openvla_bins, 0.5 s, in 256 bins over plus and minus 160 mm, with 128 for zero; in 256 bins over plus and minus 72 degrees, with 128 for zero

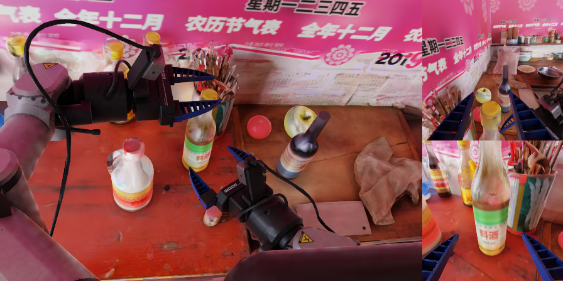R 3 48 861, -60 -59 54, 80 -43 42, 101. L -3 -92 726, 97 -9 24, 20 84 -51, 54. Camera 825, 16 -53 -83

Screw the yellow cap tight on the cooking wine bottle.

128 128 128 128 128 128 254 128 129 128 128 128 128 135
